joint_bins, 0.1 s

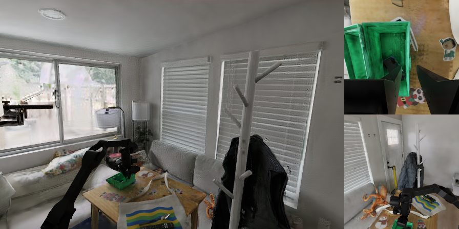R joints 24 134 120 -71 1 11, 436 194 70, 9 2 -100, 23 -97 0, 26. Camera -108 -745 653, 70 70 -15, 71 -70 4

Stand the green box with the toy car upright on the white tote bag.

128 128 127 129 128 128 76
